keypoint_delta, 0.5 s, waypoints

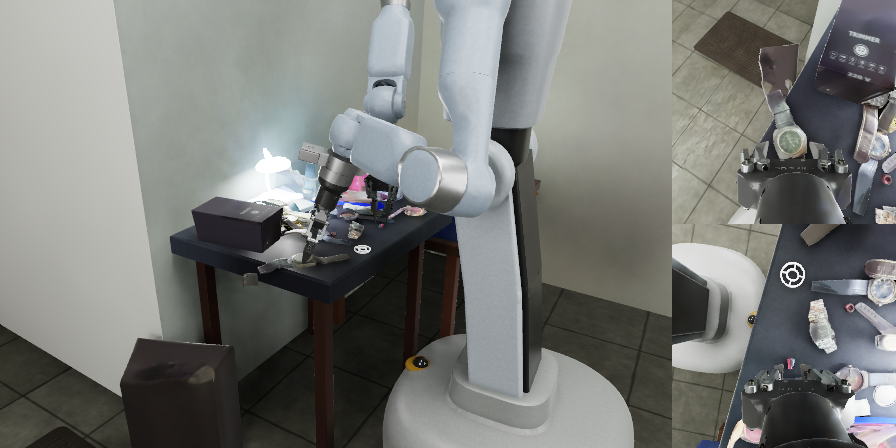R 117 568 1354, 0 100 0, -94 0 35, 27. L -69 565 1142, -34 94 2, 6 0 100, 67. Camera 592, 0 40 92, 100 0 0

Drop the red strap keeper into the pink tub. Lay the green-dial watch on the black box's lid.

R500511500496500501505500498 L500513501500500496501502505
